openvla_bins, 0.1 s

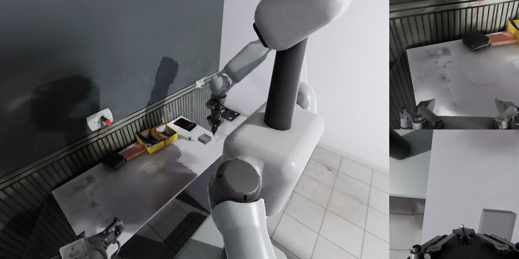R 110 27 1080, -1 77 63, -83 -36 43, 3. L -287 292 577, -35 2 94, 89 -31 34, 89. Camera 796, 1 -78 -63

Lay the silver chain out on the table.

121 140 127 127 130 129 0 128 128 128 128 128 128 255
